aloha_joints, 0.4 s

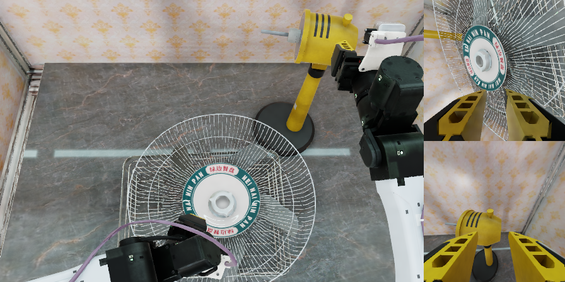R joints 7 86 105 -29 9 1, 450 -270 467, 98 -3 -19, -3 -100 0, 46. L joints -69 76 71 -55 -27 47, 165 29 216, 56 -28 -78, -73 28 -62, 27. Camera -27 -4 1029, 44 0 -90, 2 -100 1
[-1.207, 1.319, 1.231, -0.963, -0.463, 0.825, 0.29, 0.126, 1.504, 1.827, -0.515, 0.159, 0.025, 0.49]

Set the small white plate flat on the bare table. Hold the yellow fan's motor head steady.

[-1.226, 1.350, 1.279, -1.013, -0.457, 0.883, 0.29, 0.134, 1.510, 1.848, -0.518, 0.154, 0.019, 0.49]
